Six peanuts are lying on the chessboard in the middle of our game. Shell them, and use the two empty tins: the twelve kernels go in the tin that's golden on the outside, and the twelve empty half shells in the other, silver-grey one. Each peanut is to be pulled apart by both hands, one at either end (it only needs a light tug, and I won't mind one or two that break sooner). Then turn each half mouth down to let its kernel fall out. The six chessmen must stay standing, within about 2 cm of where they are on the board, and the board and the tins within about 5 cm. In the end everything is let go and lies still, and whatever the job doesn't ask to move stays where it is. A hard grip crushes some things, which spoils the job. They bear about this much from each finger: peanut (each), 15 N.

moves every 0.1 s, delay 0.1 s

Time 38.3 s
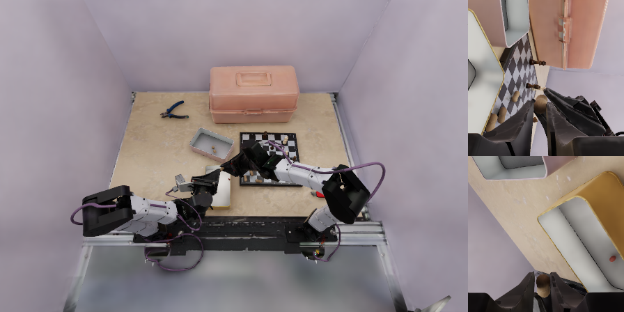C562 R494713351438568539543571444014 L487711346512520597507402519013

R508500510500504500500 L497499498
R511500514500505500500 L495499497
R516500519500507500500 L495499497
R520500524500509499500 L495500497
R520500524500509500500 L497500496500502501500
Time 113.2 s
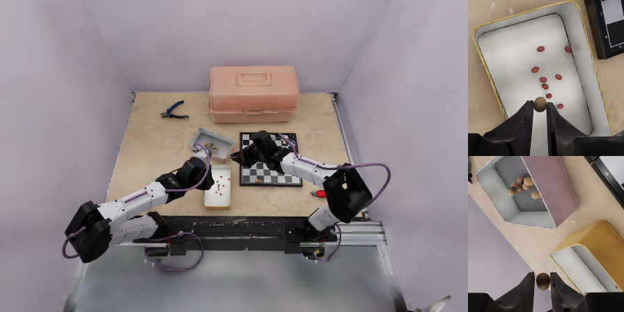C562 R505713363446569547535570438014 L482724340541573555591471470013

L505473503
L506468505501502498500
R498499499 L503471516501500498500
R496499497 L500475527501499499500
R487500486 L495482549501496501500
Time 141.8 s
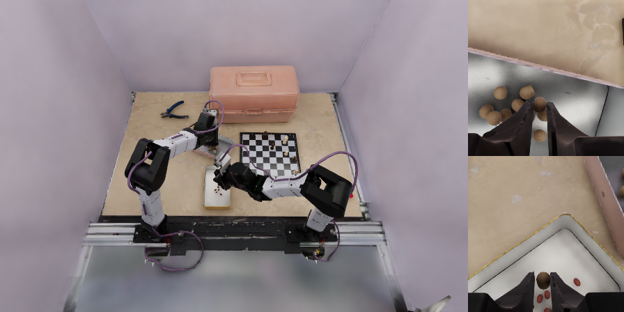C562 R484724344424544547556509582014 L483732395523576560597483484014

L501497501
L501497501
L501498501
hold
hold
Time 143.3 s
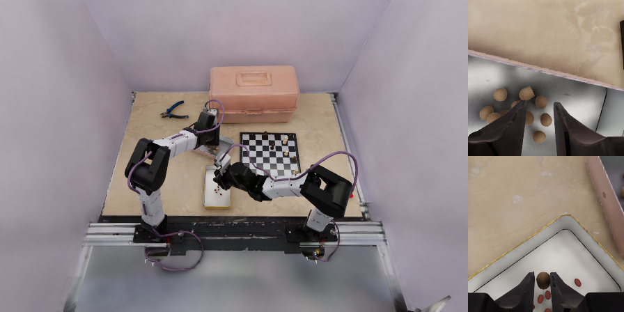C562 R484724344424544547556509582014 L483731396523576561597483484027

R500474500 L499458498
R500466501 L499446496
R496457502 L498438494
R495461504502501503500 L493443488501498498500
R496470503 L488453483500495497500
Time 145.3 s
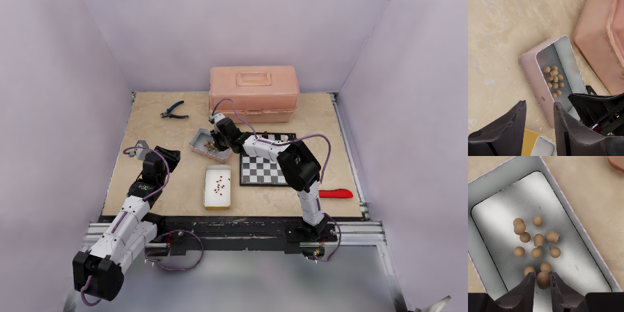C562 R485728387449566555579509561014 L444705362495545589557428540027

R503510505 L499515495496498499500
R502504505 L499513496497499499500
R502500506 L499508497
R502499506500502501514 L500503498
R503500505500502501513
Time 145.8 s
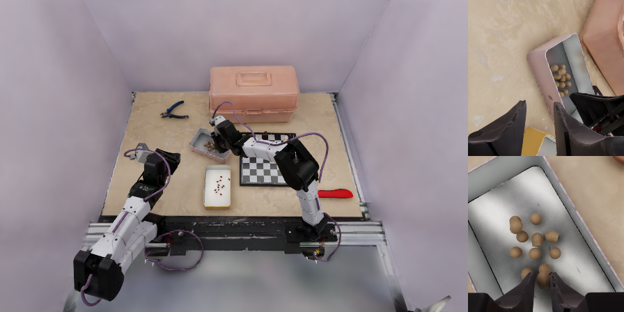C562 R485731388449566556579509561022 L444709360494548587556429543027

R503500505499502501510
R503500505
R503500504
R503500503
R501498502
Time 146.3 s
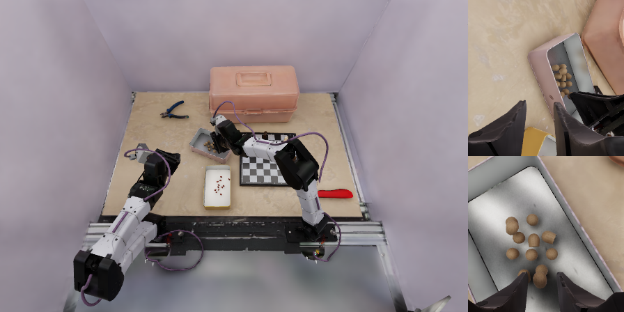C562 R486732389450566556580510559027 L444709360494548587556429543027

R500498501
R499498500
R499498500
R499498500
R499498500
R499498500
R499498500
hold
hold
R499498500
hold
R499498500
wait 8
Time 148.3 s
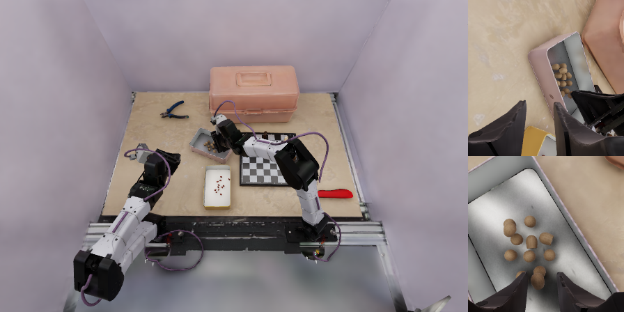C562 R486731389450566556580510559027 L444709360494549587556429543027

hold
R501493500
R500486500
R500469500
R500454500
R502440499
R503429498
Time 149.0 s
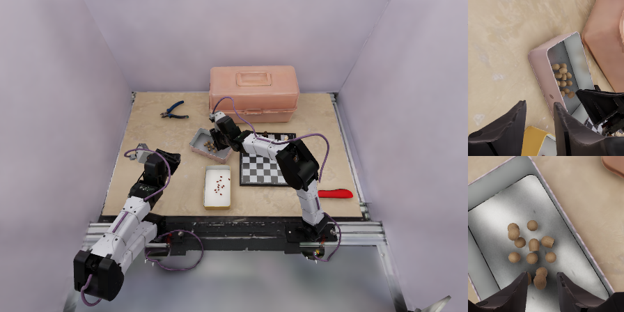C562 R485725390451567555580510559027 L444709360494549587556429543027

R504429496
R505436495
R512459490500501499500
R518478487
R534491478500503497500
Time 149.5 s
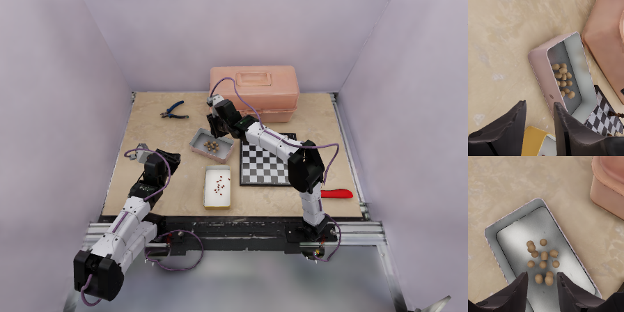C562 R484704390449564557580511559027 L444709360494549587556429543027

R547495471501504498500
R565496463503506498500
R572488466508507500500
R577484469511509501500
R578485470512509501500
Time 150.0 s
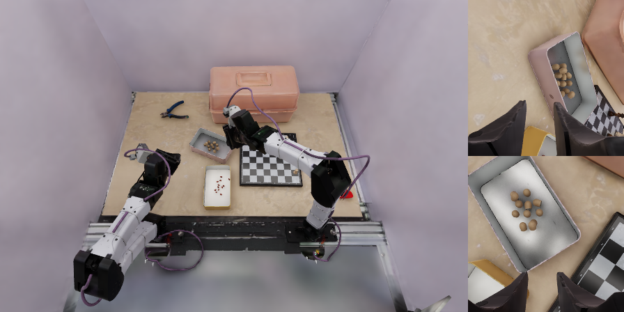C562 R510703373454566559584509554027 L444709360494549587556429543027

R578490469512509500500
R579496467511508499500
R578500467510508498500
R576502467509507497500
R565505469506505496500
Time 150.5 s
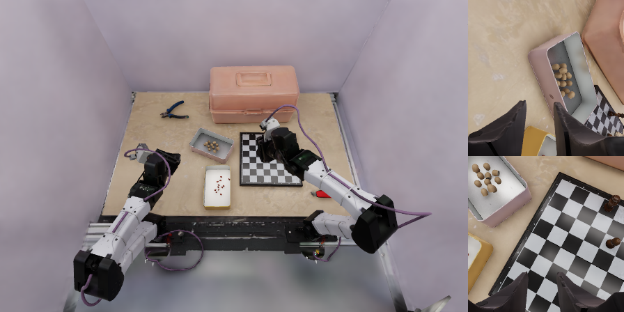C562 R537698362460556572589505545027 L444709360494549587556429543027

R556512469503503495500
R536517477499500494500
R521522483496498494500
R508522489495497495500
R503522492495497496500
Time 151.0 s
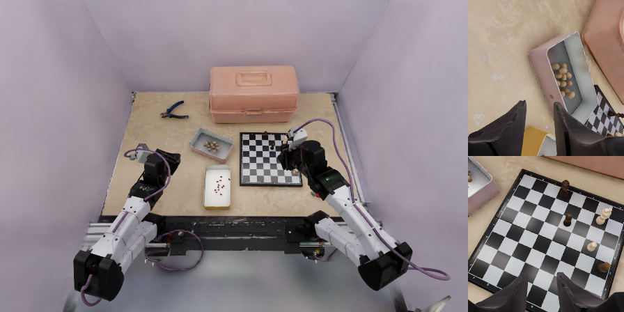C562 R552696356464552578591501541027 L444709360494549587556429543027

R503521494495498496500
R503518496496499497500
R503517496497499497500
R503516497497499497500
R502514497498499497500
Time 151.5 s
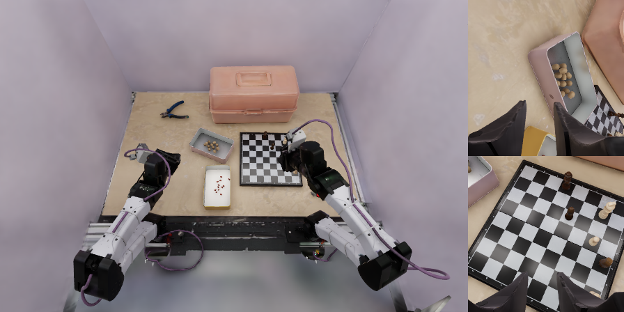C562 R552699354465555576591501542027 L444709360494549587556429543027

R501507499
R501503500
hold
hold
hold
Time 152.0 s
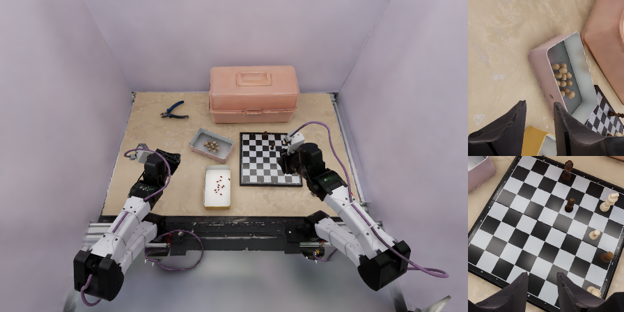C562 R553701354465556575590499543027 L444709360494549587556429543027

hold
R499498501
R499498501
R499498501
R499498501
R499498501
R499498501
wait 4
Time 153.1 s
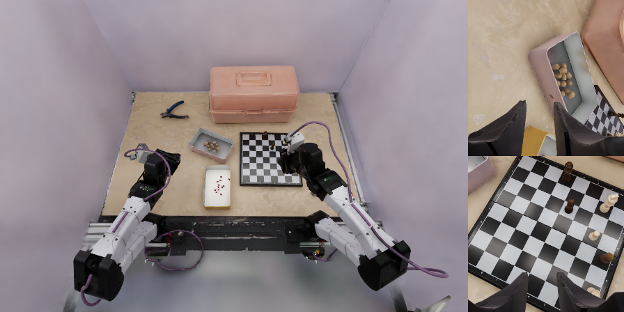C562 R553701354465556575590499543027 L444709360494549587556429543027

hold
hold
hold
hold
hold
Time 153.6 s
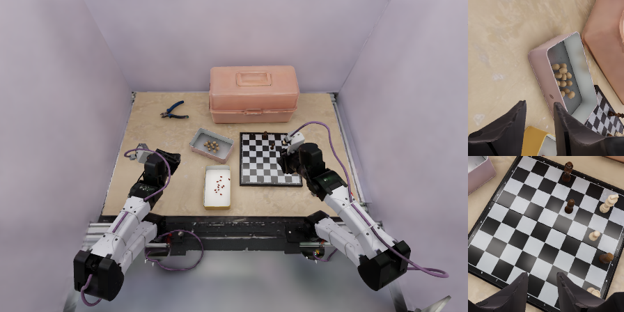C562 R553701354465556575590499543027 L444709360494549587556429543027

hold
hold
hold
hold
hold
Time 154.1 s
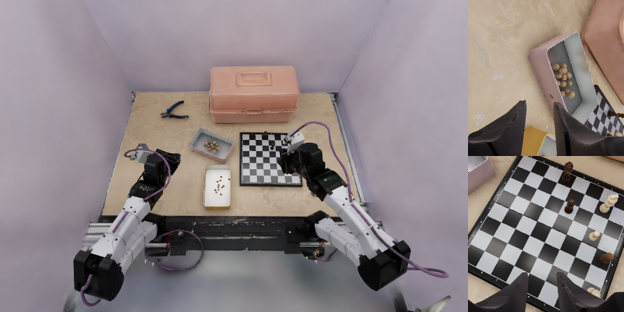C562 R553701354465556575590499543027 L444709360494549587556429543027

done
